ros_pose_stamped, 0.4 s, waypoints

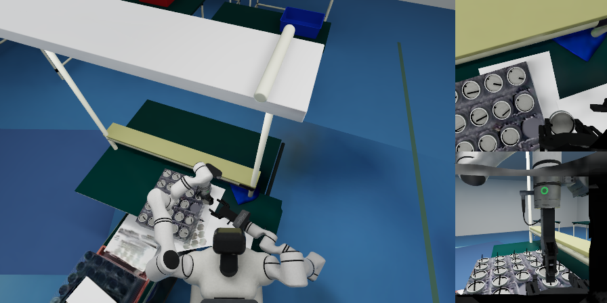R 322 69 175, 57 80 -18, 82 -58 0, 61. L 355 118 168, -1 0 -100, -58 -81 1, 47. Camera -123 14 1387, 55 0 -84, 1 -100 1
right_pose: {position: {x: 0.3224, y: 0.0693, z: 0.1753}, orientation: {x: -0.681, y: -0.353, z: -0.570, w: 0.295}}
right_gripper: {position: 0.0612}
left_pose: {position: {x: 0.3553, y: 0.1181, z: 0.1677}, orientation: {x: 0.952, y: -0.305, z: -0.002, w: 0.003}}
left_gripper: {position: 0.0469}

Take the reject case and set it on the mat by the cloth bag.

right_pose: {position: {x: 0.3504, y: 0.1098, z: 0.1653}, orientation: {x: -0.681, y: -0.353, z: -0.570, w: 0.295}}
right_gripper: {position: 0.0620}
left_pose: {position: {x: 0.3560, y: 0.1190, z: 0.1685}, orientation: {x: 0.953, y: -0.303, z: -0.001, w: 0.003}}
left_gripper: {position: 0.0359}
